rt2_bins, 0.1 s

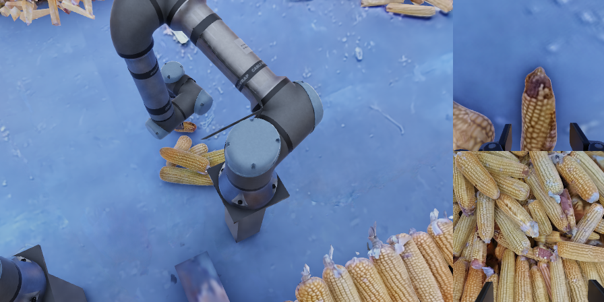R 368 -368 843, 46 -1 -89, 0 -100 1, 87. L -467 279 59, 0 0 -100, -87 49 0, 58. Camera 327 82 1410, -40 20 -90, 44 90 0

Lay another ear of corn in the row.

0 128 128 128 128 128 128 0 128 128 124 128 128 128 87
